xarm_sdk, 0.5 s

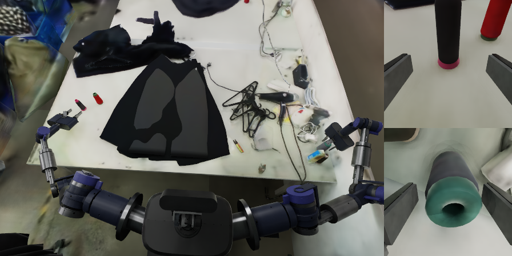R 492 -858 95, 4 -8 -100, 90 43 0, 61. L 642 858 64, 90 -16 -41, -18 -98 0, 72. Camera -99 -10 1327, 47 2 -88, 7 -100 1
right.set_servo_cartesian([492.0, -857.8, 95.4, 180.0, 4.9, 115.3])
right.set_gripper_position(574)
left.set_servo_cartesian([641.7, 858.2, 64.2, -179.9, -65.7, -10.4])
left.set_gripper_position(676)

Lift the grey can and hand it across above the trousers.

right.set_servo_cartesian([492.2, -857.8, 95.5, 179.9, 4.9, 115.3])
right.set_gripper_position(46)
left.set_servo_cartesian([643.9, 823.0, 82.7, -180.0, -65.5, -11.3])
left.set_gripper_position(806)
